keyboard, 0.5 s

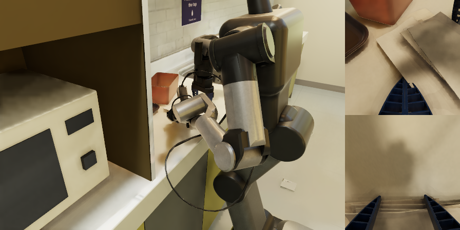R 140 541 1114, 2 100 2, 59 0 -80, 71. L 26 544 1002, -14 57 81, 99 0 17, 0. Camera 554, 0 47 88, 100 0 0

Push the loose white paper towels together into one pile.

R> a3 s6 e1 j1 x1 L> d7 w12 e3
